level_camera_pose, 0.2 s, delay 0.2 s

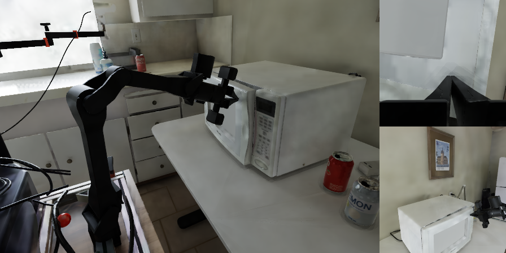R 144 245 726, 76 38 53, 31 -93 22, 0. Camera 517, -3 42 91, 100 6 0
R536561431576538553531407522000

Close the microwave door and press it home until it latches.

R541561433577538552531407522000
